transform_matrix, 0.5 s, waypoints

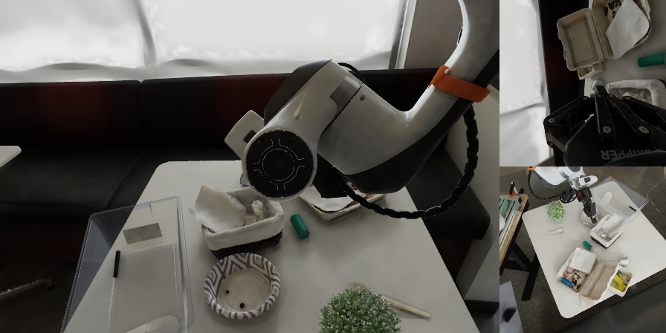R 604 15 213, 49 -68 -54, -33 43 -84, 3. Camera 275 467 581, 56 -61 -56, -77 -64 -8
matrix: -0.806 -0.334 0.489 0.604 -0.592 0.428 -0.683 0.015 0.019 -0.840 -0.542 0.213; gripper: 0.003

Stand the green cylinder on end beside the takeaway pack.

matrix: -0.441 -0.697 0.566 0.569 -0.762 -0.043 -0.646 0.023 0.474 -0.716 -0.512 0.184; gripper: 0.041
